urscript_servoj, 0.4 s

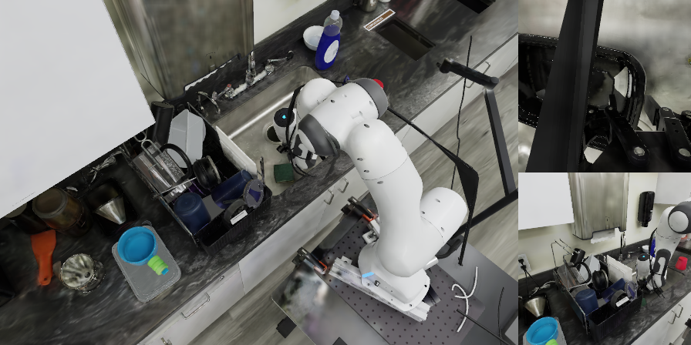R joints -2 54 -17 -115 -35 174 24, 548 -199 37, 7 -31 -95, 4 95 -31, 42. Camera 69 466 1367, 32 -32 -89, -70 -71 0
servoj([-0.0354, 0.9417, -0.2914, -2.0001, -0.6122, 3.0449, 0.4157])
rq_move(133)

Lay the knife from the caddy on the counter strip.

servoj([-0.0564, 0.7270, -0.2282, -2.1352, -0.6011, 2.9299, 0.3563])
rq_move(132)
